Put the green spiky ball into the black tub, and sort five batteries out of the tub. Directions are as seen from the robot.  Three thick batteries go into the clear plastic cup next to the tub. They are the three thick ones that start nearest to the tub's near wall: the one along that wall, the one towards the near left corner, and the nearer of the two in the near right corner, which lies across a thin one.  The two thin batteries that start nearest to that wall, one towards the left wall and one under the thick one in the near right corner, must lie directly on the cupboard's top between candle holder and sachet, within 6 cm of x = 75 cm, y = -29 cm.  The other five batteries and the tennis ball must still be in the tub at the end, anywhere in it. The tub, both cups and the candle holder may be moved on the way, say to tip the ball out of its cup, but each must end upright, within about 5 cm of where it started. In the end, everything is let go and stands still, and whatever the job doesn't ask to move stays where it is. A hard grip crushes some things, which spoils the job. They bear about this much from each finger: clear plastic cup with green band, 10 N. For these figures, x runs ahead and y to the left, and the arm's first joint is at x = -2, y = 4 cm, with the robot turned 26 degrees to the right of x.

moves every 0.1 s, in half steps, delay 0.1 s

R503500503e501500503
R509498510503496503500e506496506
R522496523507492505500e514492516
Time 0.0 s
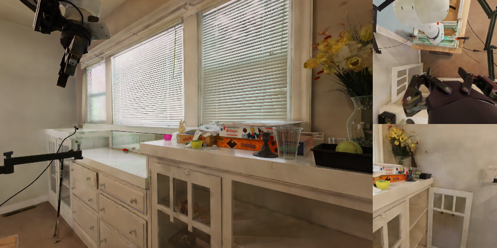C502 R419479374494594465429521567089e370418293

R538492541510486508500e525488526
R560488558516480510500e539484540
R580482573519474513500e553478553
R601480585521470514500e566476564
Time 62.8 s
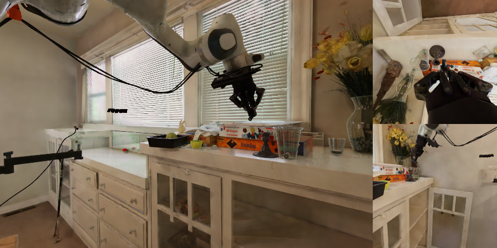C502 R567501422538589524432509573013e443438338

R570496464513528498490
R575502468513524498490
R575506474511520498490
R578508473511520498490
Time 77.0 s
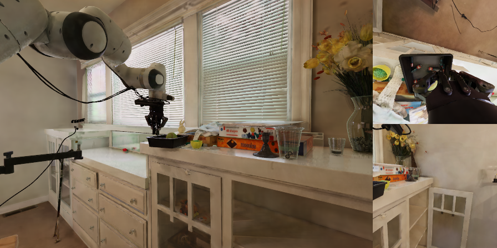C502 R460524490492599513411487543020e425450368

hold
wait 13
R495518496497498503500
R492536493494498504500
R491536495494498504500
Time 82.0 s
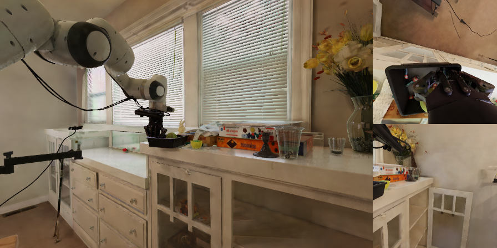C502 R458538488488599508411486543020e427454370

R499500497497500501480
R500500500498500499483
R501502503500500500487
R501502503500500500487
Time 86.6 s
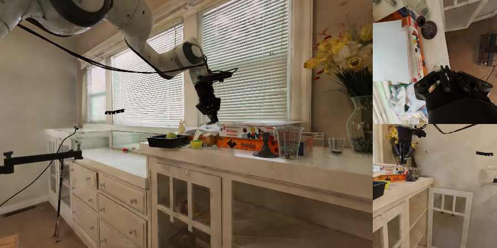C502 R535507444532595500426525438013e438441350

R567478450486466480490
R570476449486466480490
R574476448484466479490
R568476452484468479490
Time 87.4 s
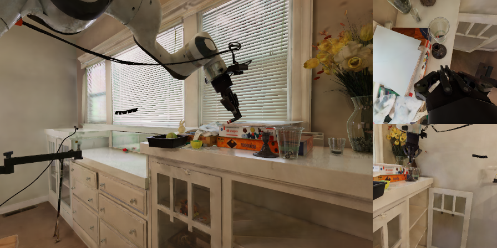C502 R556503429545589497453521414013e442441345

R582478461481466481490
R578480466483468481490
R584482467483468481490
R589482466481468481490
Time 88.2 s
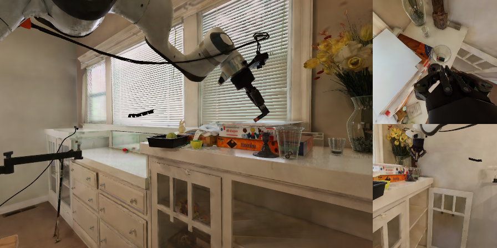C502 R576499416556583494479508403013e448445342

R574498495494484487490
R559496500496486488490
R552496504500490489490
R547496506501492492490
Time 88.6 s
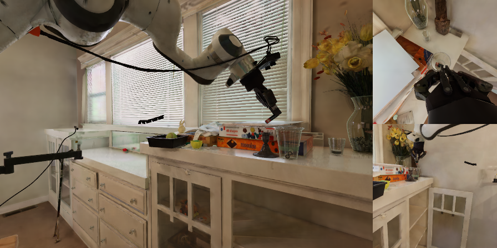C502 R584501413559581495486504401013e452450343

R542494507501494492490
R538496505501496492490
R537498505500496494490
R533498501500496494490
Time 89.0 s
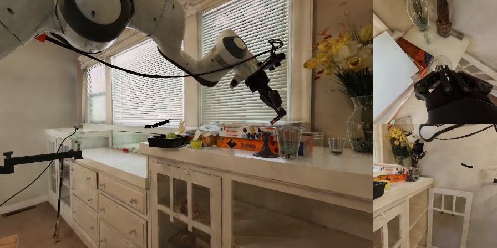C502 R588501413560580495487504401013e454454344

R533498501502498494490
R528496499
R521494501
R515492501
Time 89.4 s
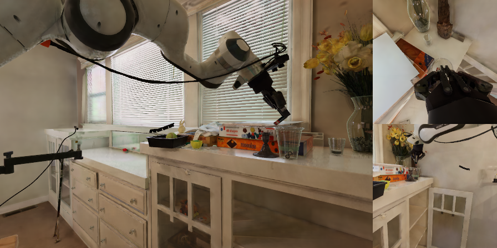C502 R591502413561579496488504401013e456457345

R510492502
R508492501
R506494500
R504496501
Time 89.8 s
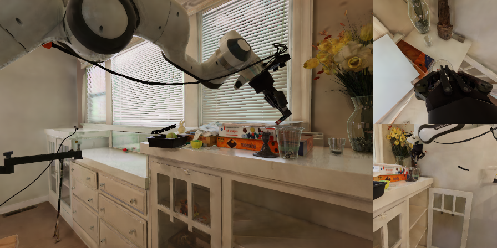C502 R592501413561579496488505401013e456458345

hold
hold
hold
hold
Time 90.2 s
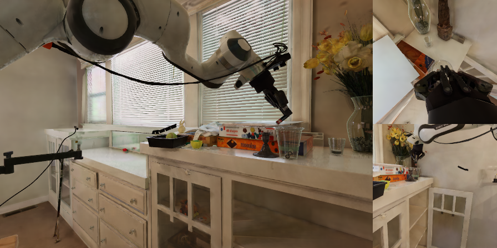C502 R593501413562579496488504401013e456458345

R504520495496498501490
R508538490493498502490
R509556486490498503490
R511562487489500502490
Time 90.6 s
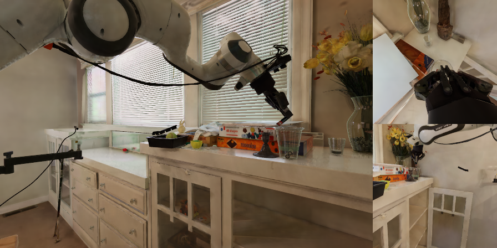C502 R593505412561579495489502401013e457460345

R510552489490500503490
R509540493494500500490
R508530496
R508522496
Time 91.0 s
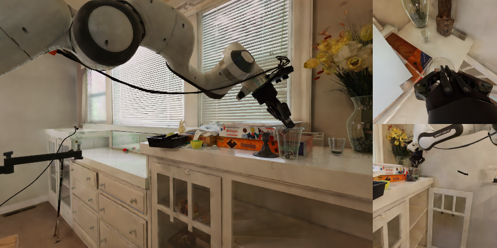C502 R594513411560580492489498401013e459463345

R507516498
R509514499
R508514501
R508514501
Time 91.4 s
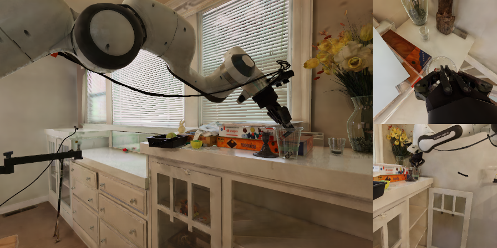C502 R594516411559580492489498401013e459465346

R508516501
R508512501
R508506501
R506500500
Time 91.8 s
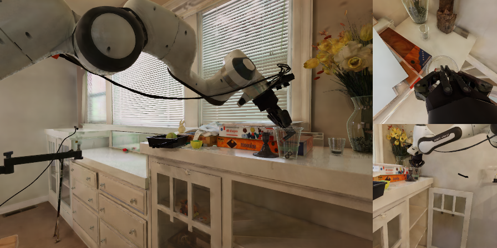C502 R595519411559580492490497401013e460466346

R506496500
R504496499
R504496499
R504498499
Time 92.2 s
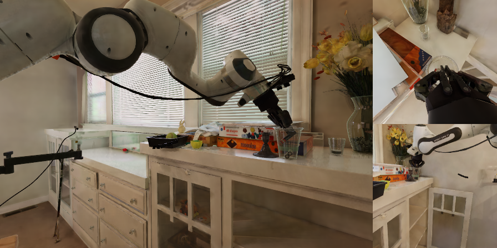C502 R595518411560580492490498401013e460466346

hold
hold
R497502503
hold
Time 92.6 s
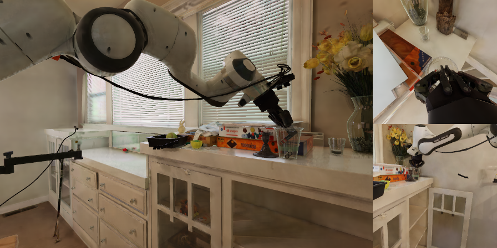C502 R596518411561579491489498401013e459466346

hold
hold
hold
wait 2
R498500499499500502514
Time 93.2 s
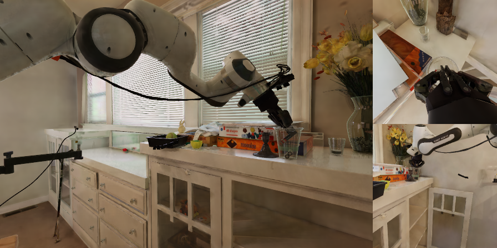C502 R596518411561579491489498401013e459466346

R498500499499500502507
R498500499499500502507
hold
hold
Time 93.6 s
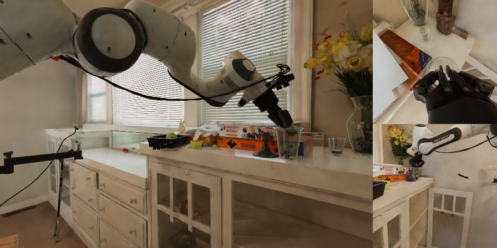C502 R596518411561579491489498401019e459466346

hold
hold
hold
hold
hold
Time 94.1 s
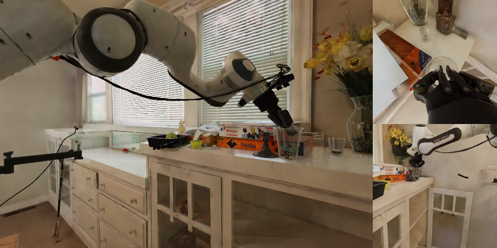C502 R595518411561579491489497401019e459466346

hold
hold
hold
R485456495
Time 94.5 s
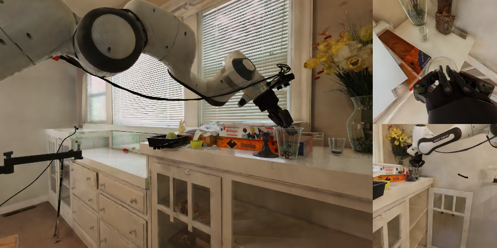C502 R595518411560579491488497401019e459465346

R471412487
R451402493508510503500
R431406496515522505500
R419446507521534507500
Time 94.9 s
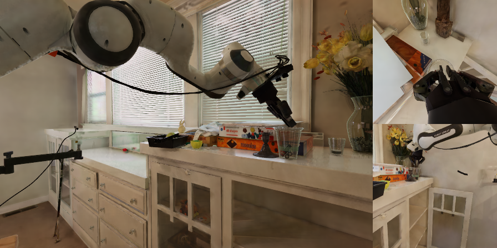C502 R593506412561579492486501401019e457461346

R416482514527542508500
R417508519529546508500
R419518518529548508500
R423516513529550508500
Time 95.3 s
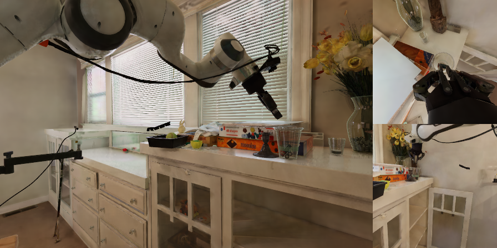C502 R583504417556583492467514407019e453455346

R424510511530552506500
R426506512530552506500
R425504509530552505500
R425504509530552505500
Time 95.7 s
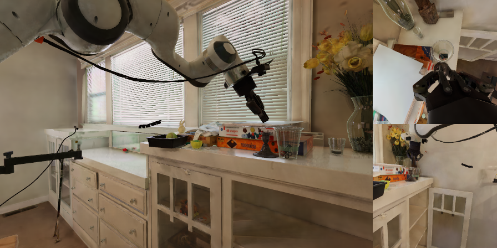C502 R574506423550586494446526420019e450452347

R425506507530552505500
R425506507530552506500
R428506506530552506500
R430506507528554504500
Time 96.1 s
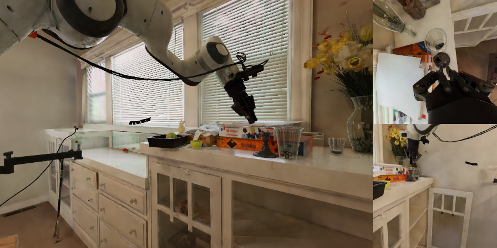C502 R564508428545589496428534440019e447448348

R430506507526554503500
R429506508526554505500
R429506508526554505500
R430504507523556506500
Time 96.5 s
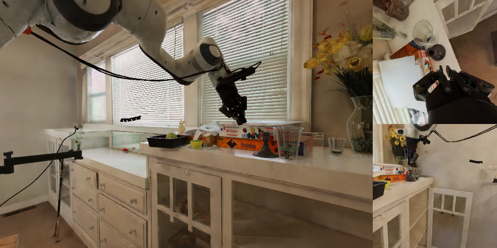C502 R555509433541591498414538465019e444445349

R430504505521556506500
R430506505519558507500
R430506505519558507500
R430506505519558507500
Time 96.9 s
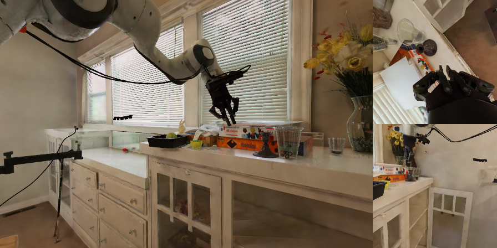C502 R546511438536593499407536493019e441444350

R433506503519558507500
R433506503518558509500
R434506502518558509500
R434506502518558509500
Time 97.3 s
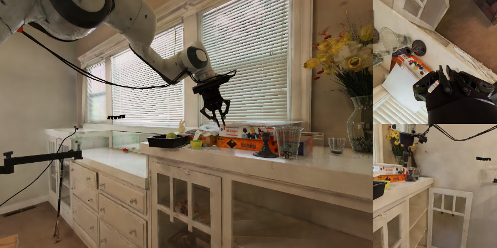C502 R536512444531595500407530521019e438442351

R434506502518558509500
R434506502516558508500
R434506502516558508500
R434506502514558507500
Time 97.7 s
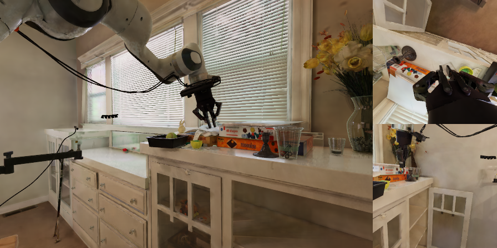C502 R527514449526597503415521547019e436441353

R434506500514560509500
R434506500512560509500
R436506500509560510500
R436506500509560510500
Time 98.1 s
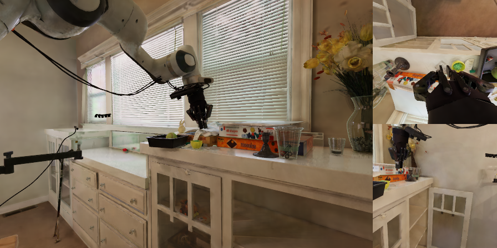C502 R518515454521598505429512570019e433441354

R438506501507560509500
R438506501507560509500
R440508502507562511500
R458506491504546508500
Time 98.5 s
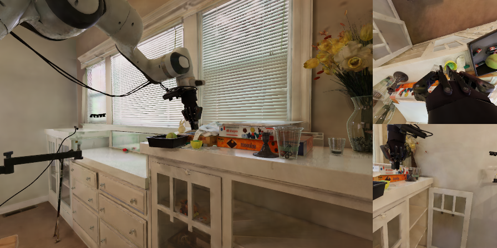C502 R508516459516599505450504587019e431440356

R464506489502542507500
R468504488502540505500
R469504491502540505500
R477504487499530502500
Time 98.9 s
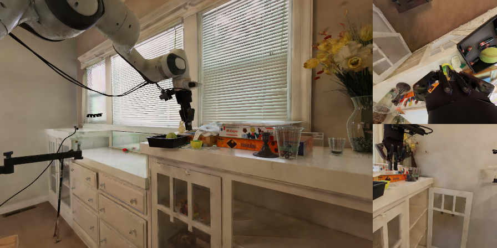C502 R503517462512599506466499594019e429440357

R479504486499528502500
R482504485499526502500
R485506484499526504500
R485506484499524504500
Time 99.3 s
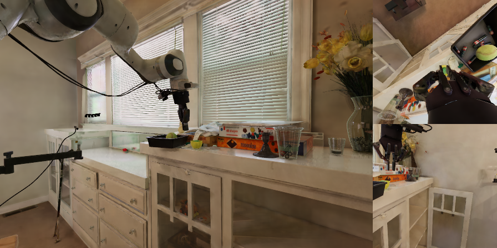C502 R499517463511599506476497597019e428440357

R485506484499524502500
R486506486499524502500
R488506485497522501500
R493506483497516501500
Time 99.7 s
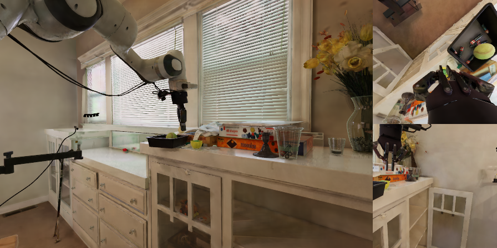C502 R497517464509599506483495599019e428440358

R499506480496512499500
R501504479496510499500
R504504478496508499500
R504504478496508499500
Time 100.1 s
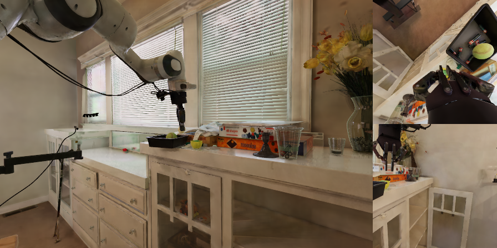C502 R496518464509599506485495599019e427440358

R503504480496506499500
R499502485
R496498488
R496496492
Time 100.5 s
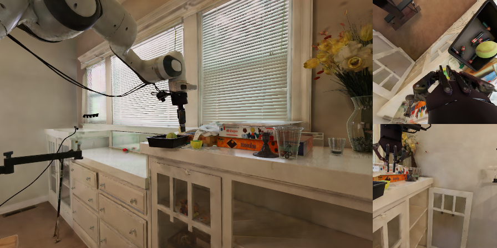C502 R497519463509600504489497599019e427440358

R498494495
R499496496
hold
hold
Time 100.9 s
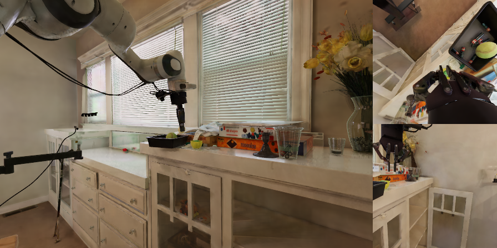C502 R496518462509600504489497599019e427439357

R504502501
R504502501
R504500501
R504500501
R504500501
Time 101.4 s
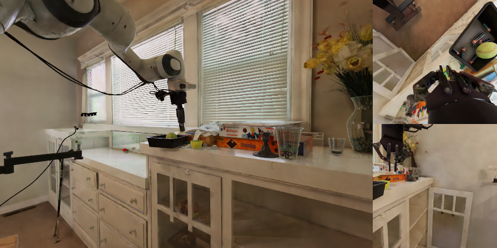C502 R496518462509600504489497599019e427439357

R503500503
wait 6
R484504514505516504500
R466506524508532507500
R447510534509544510500
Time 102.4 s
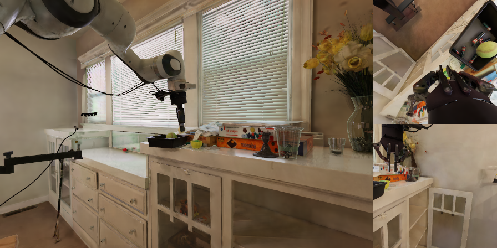C502 R496518462509599504494497600019e426439357

R436512541512550513500
R448512532510538512500
R456518527509528510500
R465522521507520509500
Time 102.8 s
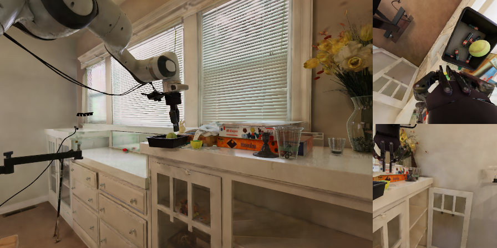C502 R488518467507600506514494599019e424439358

R467526522505516508500
R467524520505512508500
R469522521506510506500
R474520518506508506500
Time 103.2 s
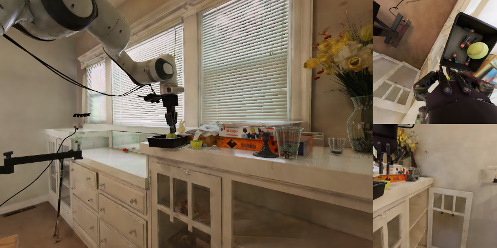C502 R484521469506600506519493598019e424439359

R475518516506508506500
R477516515504508506500
R477516515504508506500
R480514514504506506500
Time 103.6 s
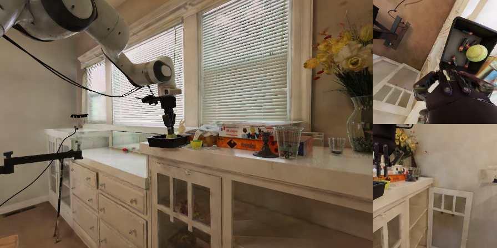C502 R481522470506600506522493597019e423439360

R485512512504506506500
R488510509504504506500
R491510507505504504500
R493508508505504504500
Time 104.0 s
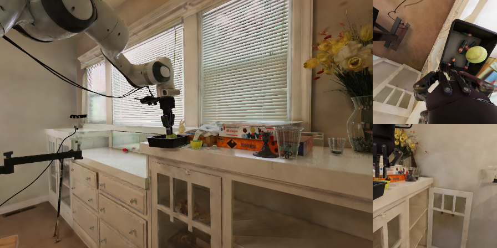C502 R480523471506600506523493597019e423440360

R491508507504502506500
R492506504502502505500
R497504503
hold
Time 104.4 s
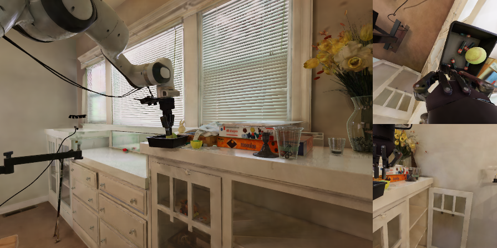C502 R479524471504600508525492596019e422440360

hold
hold
hold
hold
R497498501500500500540
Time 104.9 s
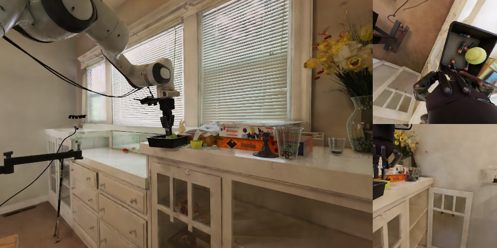C502 R479524472503600508525491596019e422440360

R493498502502500501540
R493498502502500501540
R496498501500500500540
R497498497500500500540
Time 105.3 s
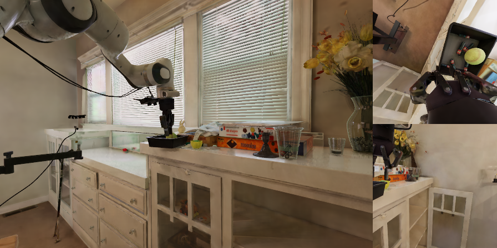C502 R479524472503600509525491596050e422440360

R498498495500500500534
R499498496500500500525
R499498496500500500516
R497522490496500501506
